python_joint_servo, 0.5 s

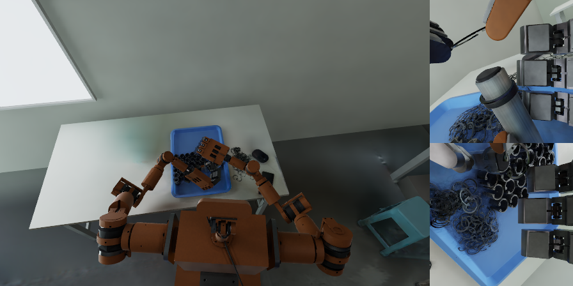R joints 142 -95 -129 -57 -70 -29 83, 542 108 163, 17 -4 -99, -96 -24 -15, 33, tips -132 -55 130, -138 -97 125, -108 -120 125, -86 -145 113. L joints -127 -76 -57 54 -86 -89 6, 541 105 66, 98 -17 -10, -15 -97 20, 26, tips -135 63 125, -126 99 122, -98 121 122, -74 144 110. Camera -166 12 1399, 56 4 -83, 6 -100 0
right.servo_j([2.481, -1.665, -2.259, -1.001, -1.230, -0.514, 1.454])
right.gripper.move(0.033)
right.move_thumb(-0.132, -0.055, 0.130)
right.move_index(-0.138, -0.097, 0.125)
right.move_middle(-0.108, -0.120, 0.125)
right.move_ring(-0.086, -0.145, 0.113)
left.servo_j([-2.222, -1.331, -0.993, 0.938, -1.495, -1.559, 0.105])
left.gripper.move(0.026)
left.move_thumb(-0.135, 0.063, 0.125)
left.move_index(-0.126, 0.099, 0.122)
left.move_middle(-0.098, 0.121, 0.122)
left.move_ring(-0.074, 0.144, 0.110)

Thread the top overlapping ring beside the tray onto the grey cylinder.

right.servo_j([2.488, -1.661, -2.293, -0.993, -1.181, -0.493, 1.432])
right.gripper.move(0.031)
right.move_thumb(-0.133, -0.054, 0.130)
right.move_middle(-0.109, -0.120, 0.125)
left.servo_j([-2.216, -1.331, -0.993, 0.939, -1.495, -1.553, 0.107])
left.gripper.move(0.025)
left.move_thumb(-0.134, 0.063, 0.126)
